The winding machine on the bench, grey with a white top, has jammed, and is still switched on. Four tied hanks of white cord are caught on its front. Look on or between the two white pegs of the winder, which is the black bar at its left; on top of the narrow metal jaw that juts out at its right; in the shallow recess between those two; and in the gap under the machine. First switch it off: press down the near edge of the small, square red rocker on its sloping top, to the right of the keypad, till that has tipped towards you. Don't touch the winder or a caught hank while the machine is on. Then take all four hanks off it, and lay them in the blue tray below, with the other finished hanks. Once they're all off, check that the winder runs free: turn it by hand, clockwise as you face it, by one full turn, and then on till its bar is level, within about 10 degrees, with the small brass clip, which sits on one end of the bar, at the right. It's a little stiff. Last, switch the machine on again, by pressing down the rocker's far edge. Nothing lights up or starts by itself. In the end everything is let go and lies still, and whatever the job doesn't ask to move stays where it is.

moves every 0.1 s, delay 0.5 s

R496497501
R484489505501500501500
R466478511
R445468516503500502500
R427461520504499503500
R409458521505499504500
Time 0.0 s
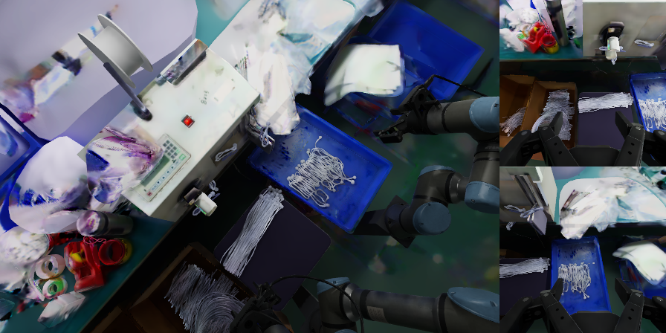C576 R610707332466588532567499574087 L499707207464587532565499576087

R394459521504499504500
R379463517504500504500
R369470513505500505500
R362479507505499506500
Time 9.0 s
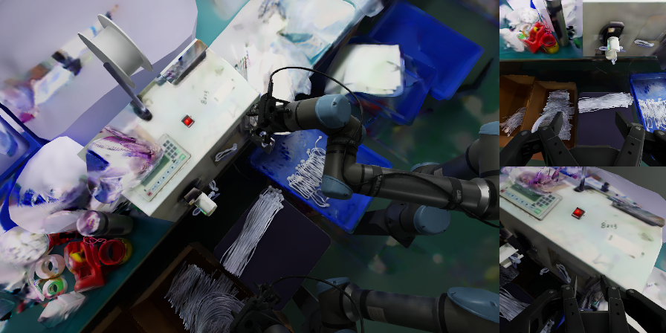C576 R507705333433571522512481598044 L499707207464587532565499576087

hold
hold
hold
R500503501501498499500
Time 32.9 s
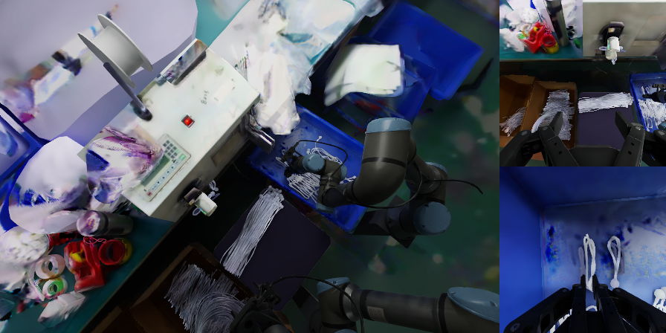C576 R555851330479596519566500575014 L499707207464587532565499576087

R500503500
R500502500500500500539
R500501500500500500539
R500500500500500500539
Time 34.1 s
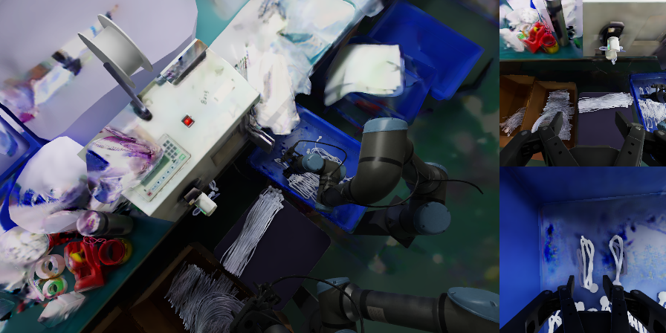C576 R555852330479596518565500576052 L499707207464587532565499576087

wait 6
R504482497
R508464494
R497446490502493502500
R483442489503486504500
R473440486504480506500
R473441483504480506500
R473443479505480505500
R472444477505480505500
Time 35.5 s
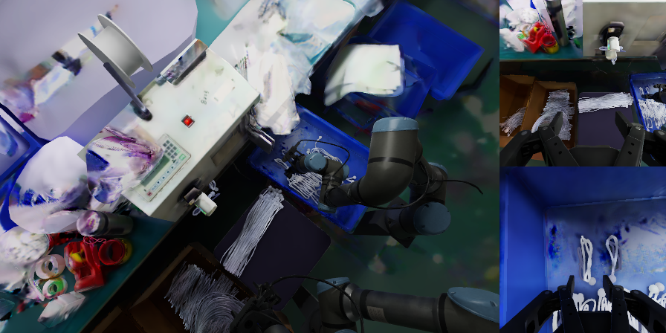C576 R557845329479596518565500576052 L499707207464587532565499576087

R471444475504479505500
R470445474504479506500
R470446472504479506500
R469447471504480506500
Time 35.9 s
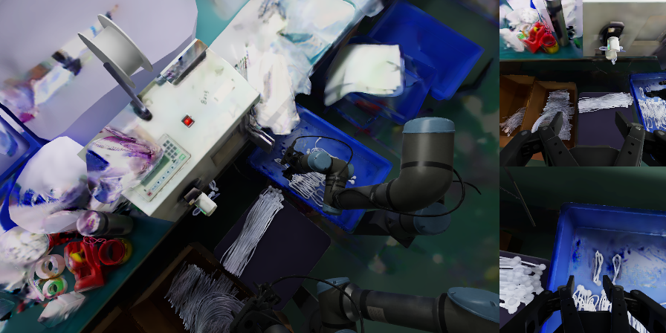C576 R548824324469594516546500589052 L499707207464587532565499576087

R468448471504480505500
R467449470504480505500
R467450470505480506500
R466450470504480506500
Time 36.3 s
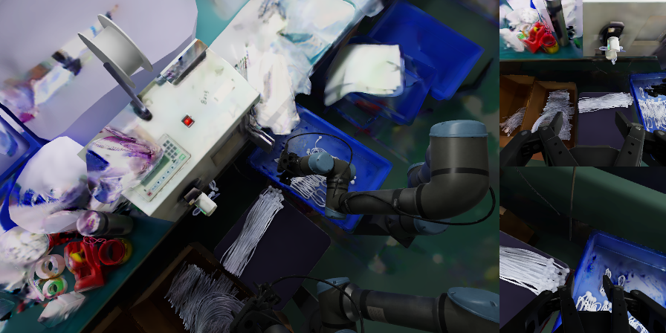C576 R538804315460591512522497597052 L499707207464587532565499576087

R465450471504480506500
R463451472504479505500
R462452473505479506500
R460452475505480506500
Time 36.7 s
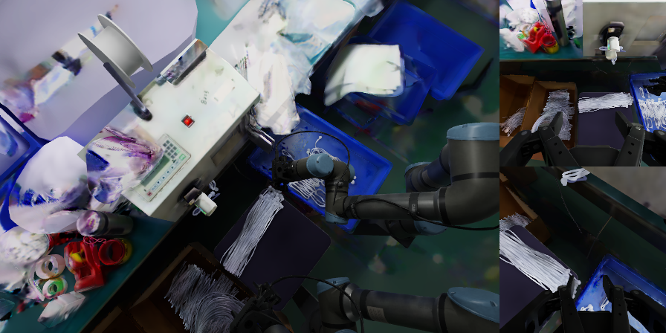C576 R526786305451587506498492600052 L499707207464587532565499576087

R459453477504480506500
R457454479504480505500
R455456483504479505500
R453456487505480505500
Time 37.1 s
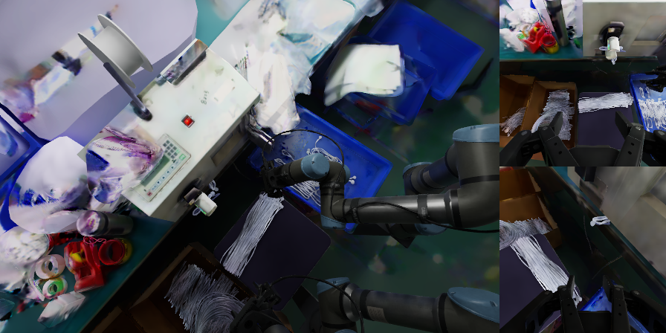C576 R513769295445584497473486595052 L499707207464587532565499576087

R451458492504480505500
R450459495504480505500
R468475499503487503500
R486490500502494501500
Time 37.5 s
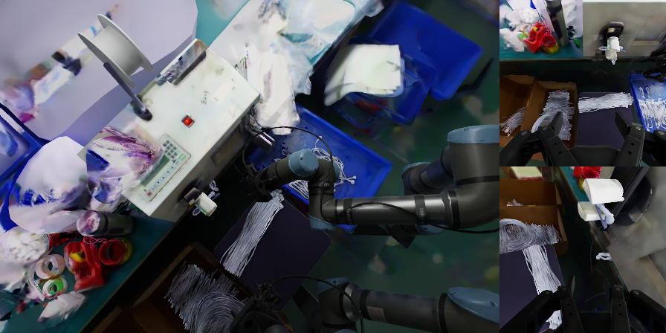C576 R496749286441580486449477583052 L499707207464587532565499576087

hold
hold
hold
hold
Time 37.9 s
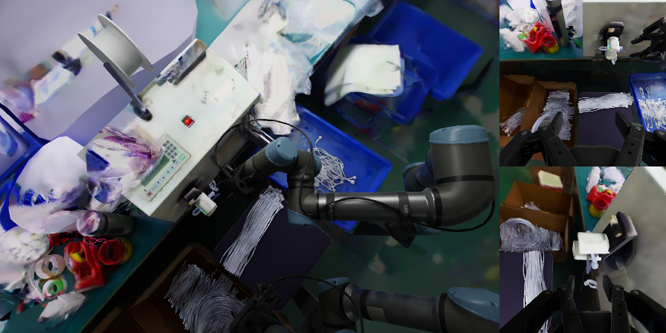C576 R481736284441577477434470569052 L499707207464587532565499576087

R496505498
R493509497499499501500
R489512495
R490512495499498500500
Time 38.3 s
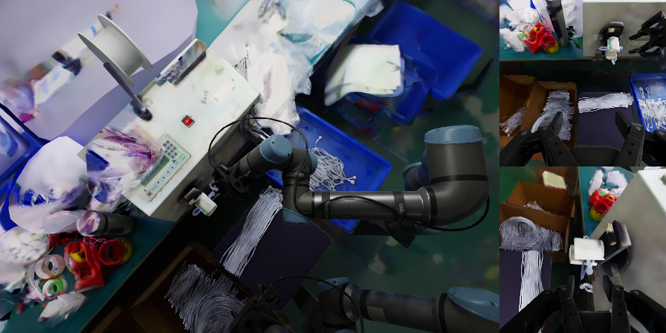C576 R479735285441577476433469567052 L499707207464587532565499576087

R490514496
R490513496500498500500
R489513496
R493508497500499501460
R497503498500499500460
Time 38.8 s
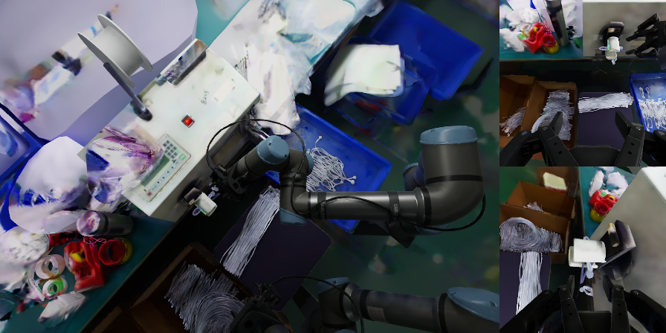C576 R476739283441577475432469567052 L499707207464587532565499576087

R500500499500500500460
R500500500500500500464
R500500500500500500478
R500500500500500500486
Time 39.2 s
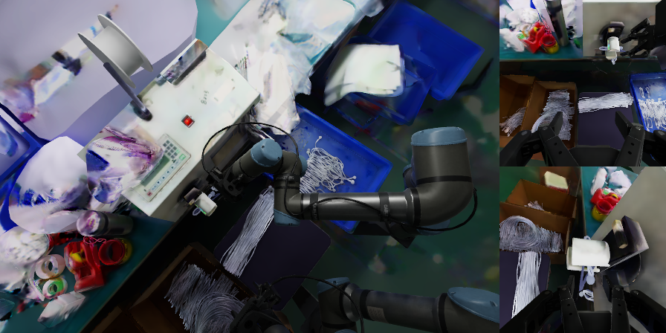C576 R473743282441577474431469565051 L499707207464587532565499576087

R500501500500500500486
R500500500500500500486
hold
hold
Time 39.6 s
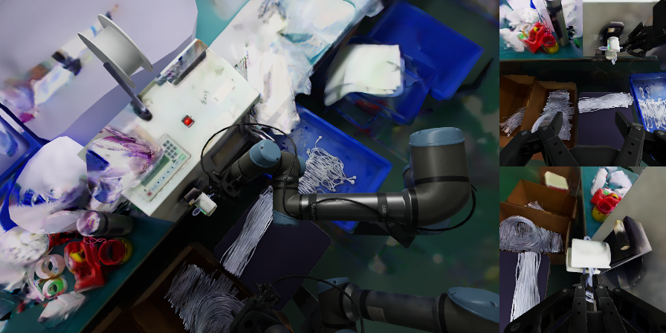C576 R472743282441577474431469565014 L499707207464587532565499576087

hold
hold
R505499499
R511498498
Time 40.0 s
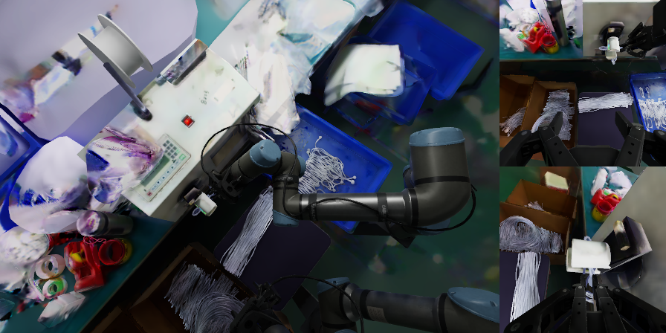C576 R473743282441577474431469565014 L499707207464587532565499576087

R516497497
R517497496
R517497496
R513497497
R513497497
R514498497
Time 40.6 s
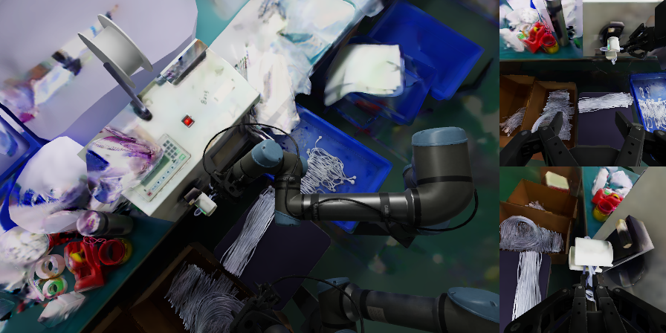C576 R476743281442577473430470565013 L499707207464587532565499576087

R517498497
R516499497
R515499497
R514499497
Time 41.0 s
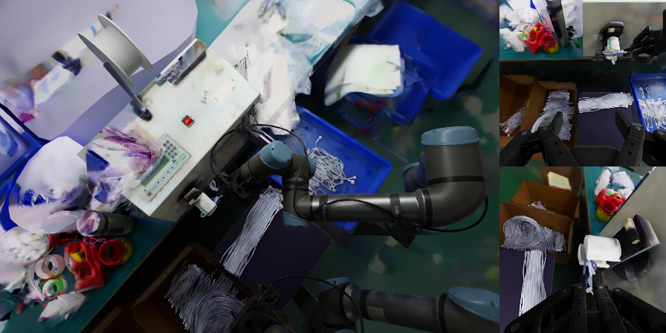C576 R480742280442577473430470565013 L499707207464587532565499576087

R509498499
R521487500
R535477501
R531480501
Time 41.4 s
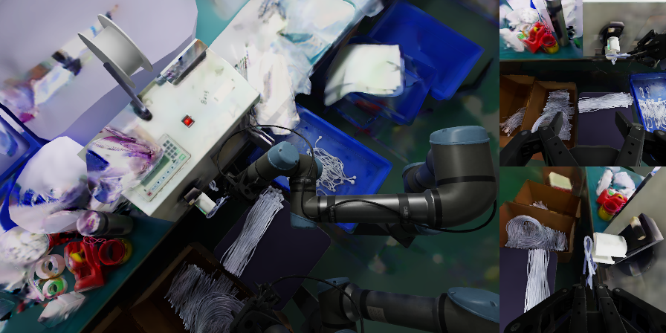C576 R486742279442577473430470565013 L499707207464587532565499576087

R514491501
hold
hold
hold
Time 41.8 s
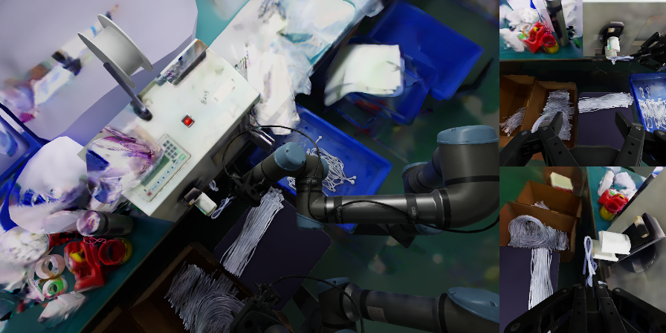C576 R491740279442577473430470565013 L499707207464587532565499576087

R503506503500501500490
R512522511499504500490
R525543521498509499490
R539559530498513499490
R551567533498515498490
R559567533497515499490
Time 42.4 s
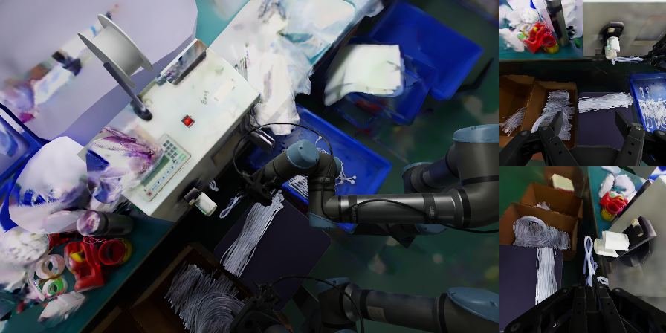C576 R497736279442577473430469565013 L499707207464587532565499576087

R560559529497514499490
R553546522498511499490
R536529514499507499490
R517513506499503500490
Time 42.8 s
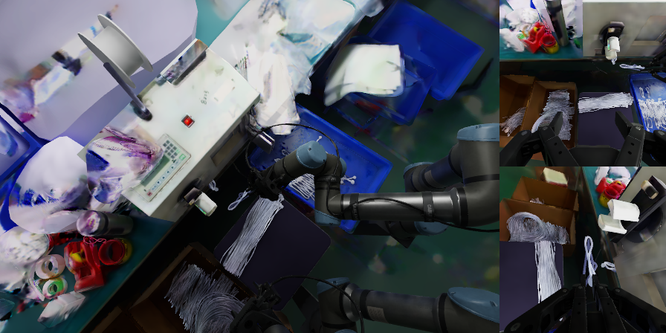C576 R509755288439577480439472574013 L499707207464587532565499576087

R504502502
hold
hold
hold
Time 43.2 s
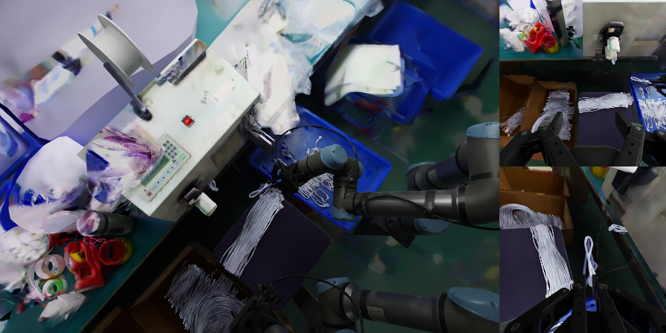C576 R527772295438577486450475583013 L499707207464587532565499576087

R500505504500502499490
R500517514499507499490
R501534529497515498490
R505552543495522497490
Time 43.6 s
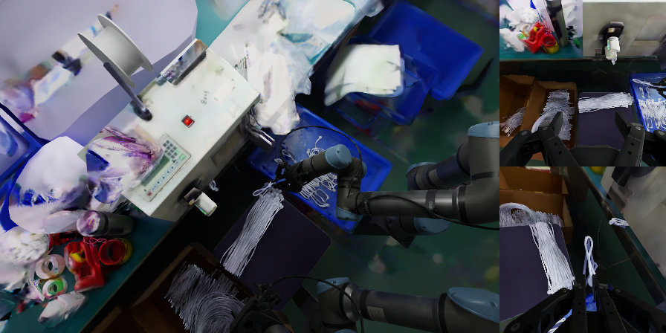C576 R530774296438577486451475584013 L499707207464587532565499576087

R511566555494528496490
R520576562493533497490
R530581567492537498490
R542583567492539499490
R552582564492539499490
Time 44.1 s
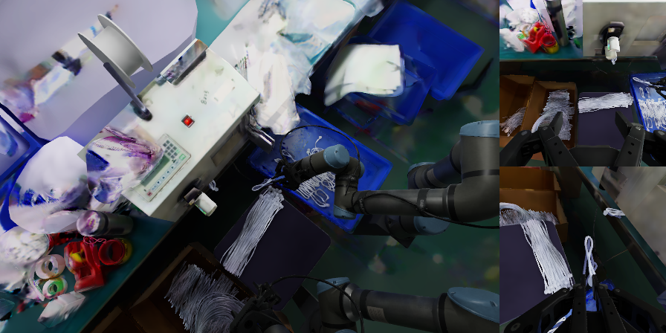C576 R530781303437578492461478589013 L499707207464587532565499576087

R560577557493538500490
R563568550494536501490
R563557541495532502490
R557546532496527502490
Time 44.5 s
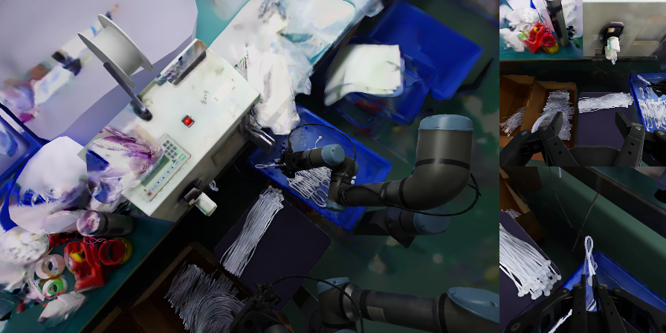C576 R540812328441580513506489599013 L499707207464587532565499576087

R546534522497521502490
R529521513498513501490
R513509505499506501490
R504502501
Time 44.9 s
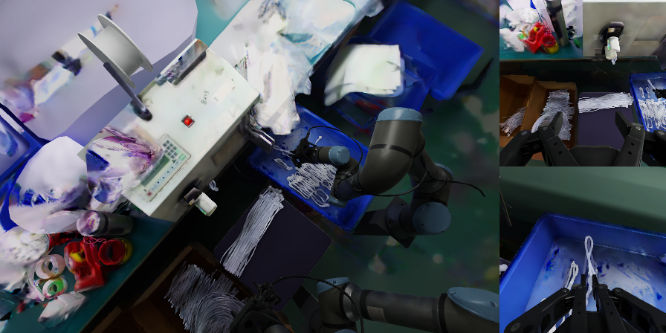C576 R562837346450581532549496587013 L499707207464587532565499576087

hold
hold
hold
hold
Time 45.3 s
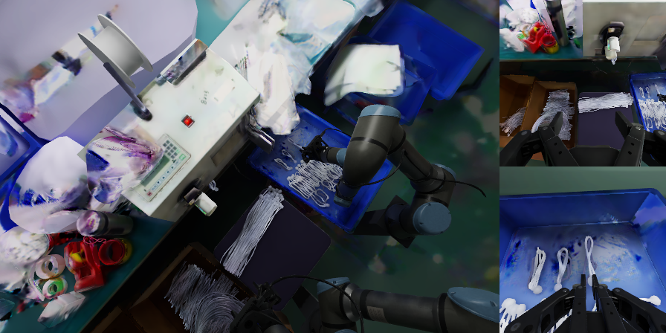C576 R574846352455581538565500576013 L499707207464587532565499576087

R500503500
R500504500
R500505500
R499504500
R499504501
R499504501
R500503501
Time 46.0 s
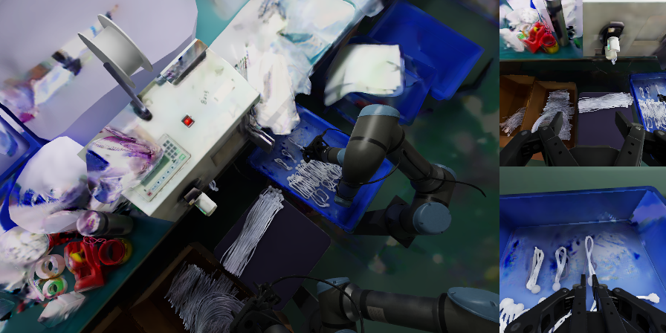C576 R575846352455581538565500576013 L499707207464587532565499576087

R500503500
R500503500
R499503500
R499503500
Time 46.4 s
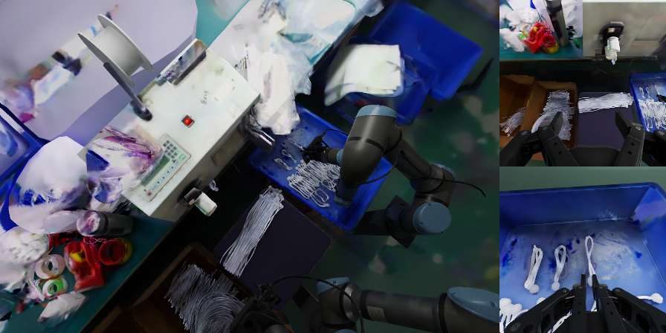C576 R574848352455581538565500576013 L499707207464587532565499576087

R499502500
R500503501
R500503501
R499503501
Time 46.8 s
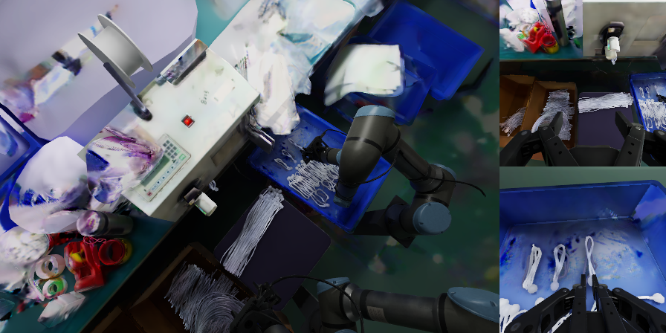C576 R575849352455581538566500576013 L499707207464587532565499576087

R499502500
R499502500
R500502500501499500539
R500501500501499500539
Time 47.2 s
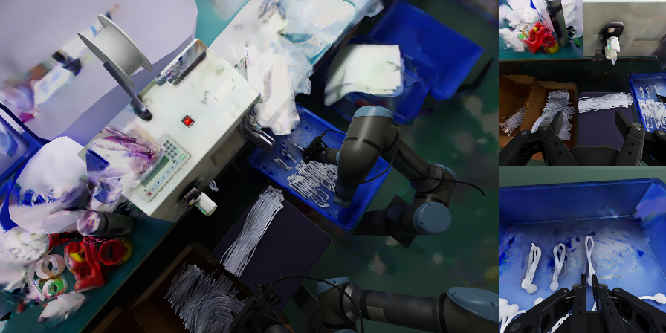C576 R575850352455581538566500576013 L499707207464587532565499576087

R500500500500499500539
R499500500500500500528
R499500500500500500516
R499499501500500500505
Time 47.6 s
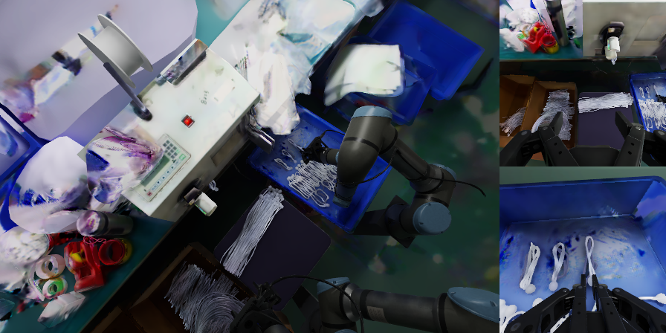C576 R575851352455581538565500576013 L499707207464587532565499576087

hold
hold
hold
hold
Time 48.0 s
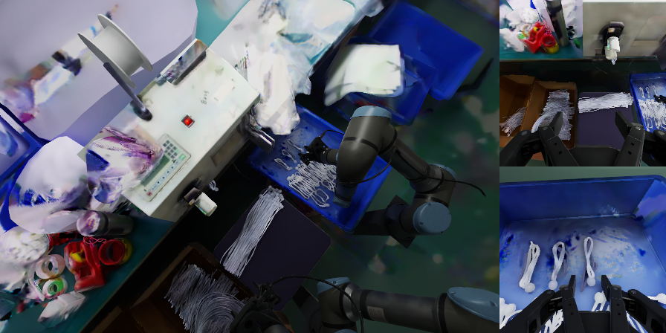C576 R575851352455581538565500576050 L499707207464587532565499576087

hold
hold
hold
hold
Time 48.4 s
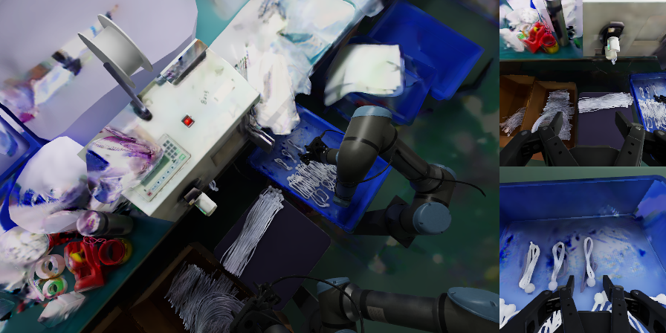C576 R574851352455581538565500576053 L499707207464587532565499576087

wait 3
R504482497
R507464493
R509454480502500502500
R507459470503500503500
R507465460504499505500
R506467459504499505500
R507470456504499505500
R507472455503500504500
R505481471502500503500
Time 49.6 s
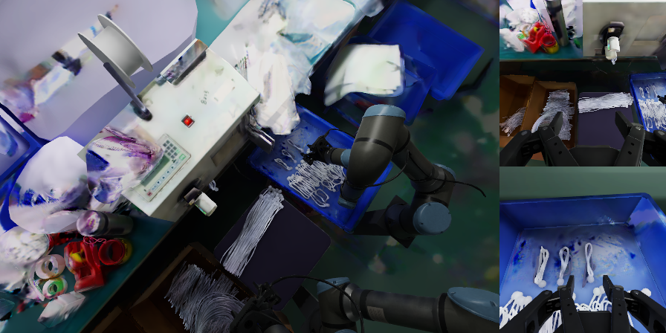C576 R577840348454580539565500576053 L499707207464587532565499576087

R502492488
hold
hold
hold
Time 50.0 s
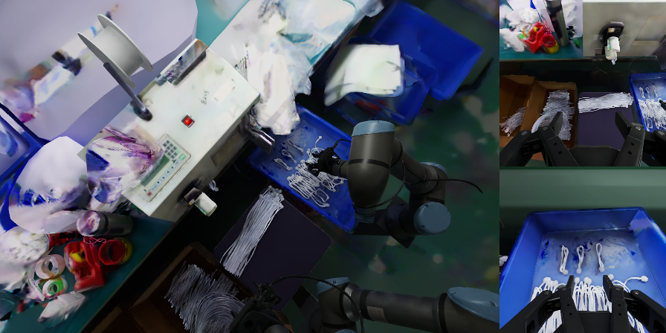C576 R579828333449575542564500577053 L499707207464587532565499576087

hold
hold
hold
R486498499502499501500
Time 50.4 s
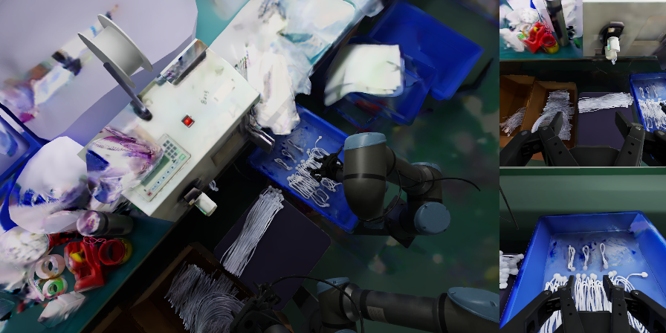C576 R579824328448573543564500577053 L499707207464587532565499576087

R449491493505498505500
R400476480510497510500
R364455461512497515500
R405463468508498510500
R411452457507499511500
R421449452506499510500
R417443445506498512500
R464471473502499506500
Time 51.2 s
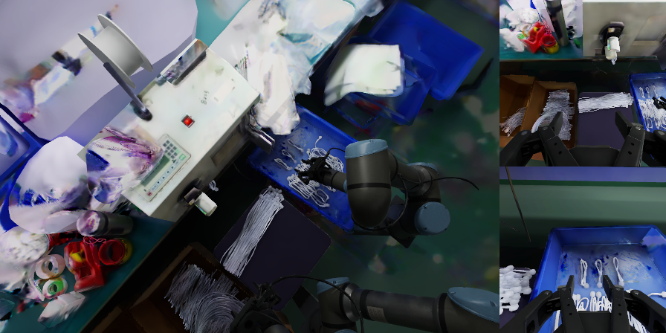C576 R550818322440563549562498579053 L499707207464587532565499576087

R492491492
hold
hold
hold
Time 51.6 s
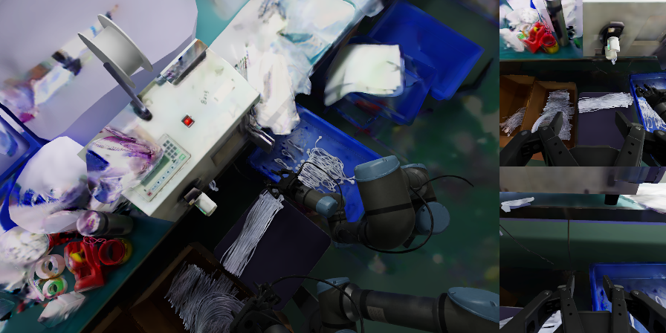C576 R522802308432552552560499580053 L499707207464587532565499576087

R490498497
R466491490502500501500
R435481479503500503500
R415471470504499505500
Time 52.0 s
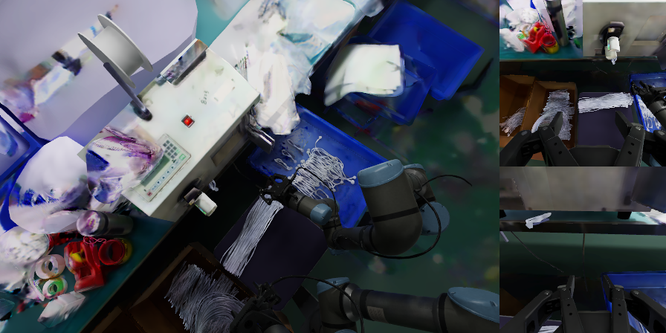C576 R517797304430549552560501580053 L499707207464587532565499576087

R412465467504499505500
R424464470504499504500
R448473479503500502500
R476487490
R494498497
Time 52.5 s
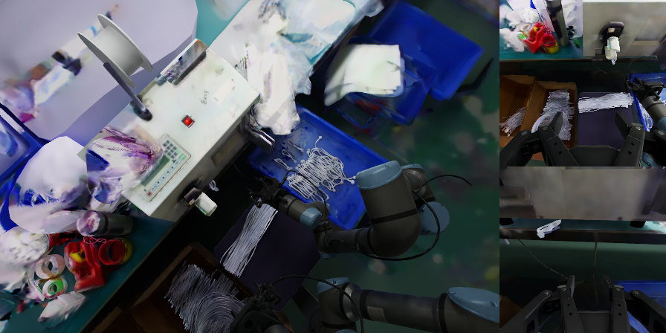C576 R498792298428545553560500580053 L499707207464587532565499576087

hold
hold
hold
hold
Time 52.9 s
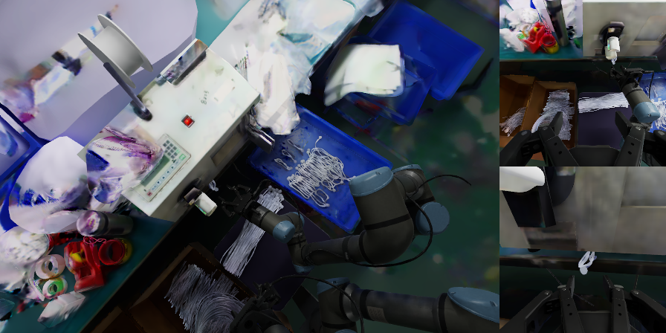C576 R477782290426541554559500581053 L499707207464587532565499576087

hold
R495501503
R490502507
R486503509
R486503510499499500500
R486503509
R486503510
R487503509
R492502506500500500460
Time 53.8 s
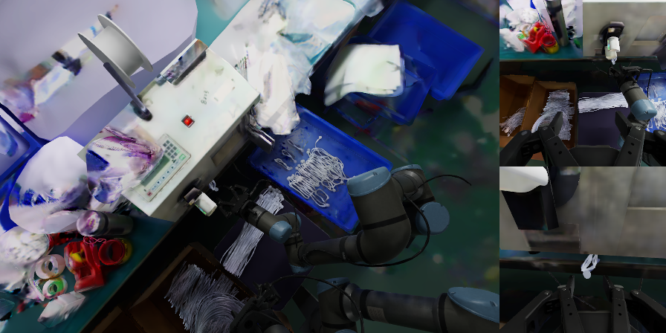C576 R474782292427540554559499581053 L499707207464587532565499576087

R496501503500500500460
R499500500500500500460
R499500500500500501464
R500499500500500501478
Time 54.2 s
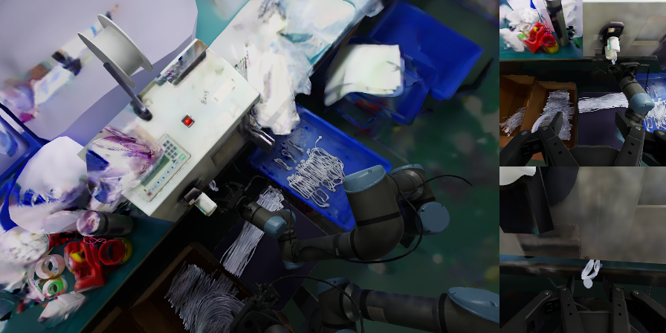C576 R470783295426541553559500581053 L499707207464587532565499576087

R500499500500500500488
R500499500500500500488
R500499500500500500488
hold
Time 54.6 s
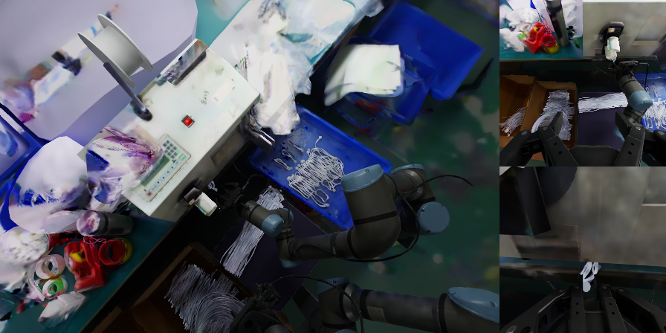C576 R468784296426541553559500581012 L499707207464587532565499576087

hold
hold
hold
R505500497
